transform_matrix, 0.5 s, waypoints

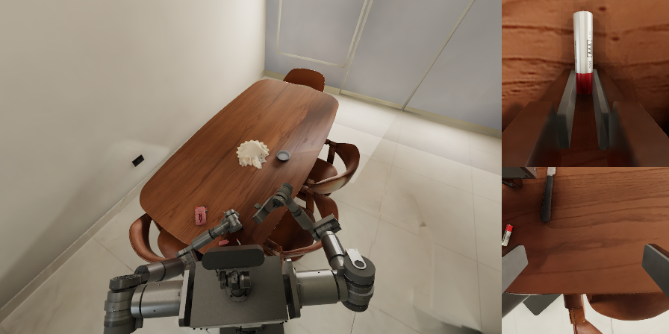R 430 -97 179, 26 29 -92, 74 -67 0, 79. L 419 102 14, 13 15 -98, 75 -66 0, 10. Camera -106 -49 1295, 62 -2 -78, -6 -100 -3
right matrix: 0.617 0.743 0.259 0.430 0.685 -0.669 0.289 -0.097 0.388 -0.001 -0.922 0.179; gripper: 0.079
left matrix: 0.650 0.750 0.126 0.419 0.735 -0.662 0.146 0.102 0.193 -0.002 -0.981 0.014; gripper: 0.010

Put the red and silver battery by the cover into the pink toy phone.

right matrix: 0.609 0.750 0.258 0.428 0.692 -0.662 0.289 -0.095 0.387 0.002 -0.922 0.177; gripper: 0.080
left matrix: 0.650 0.749 0.126 0.419 0.735 -0.662 0.145 0.104 0.192 -0.002 -0.981 0.029; gripper: 0.003
